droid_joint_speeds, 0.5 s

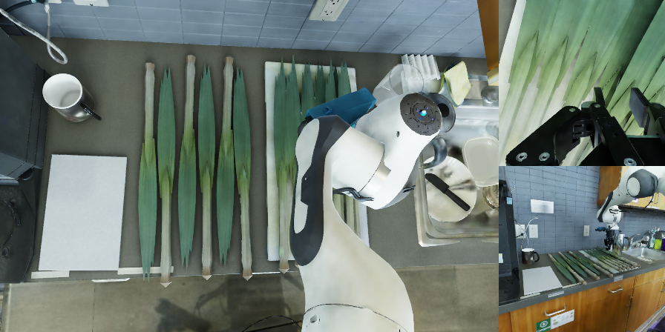R joints 31 33 -55 -106 32 122 127, 599 -190 222, -1 1 -100, 25 -97 -1, 32. Camera 489 141 998, 15 -16 -97, -16 -98 14

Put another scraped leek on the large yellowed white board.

[0.00, -0.11, 0.12, -0.06, -0.13, 0.06, -0.56, 0.63]
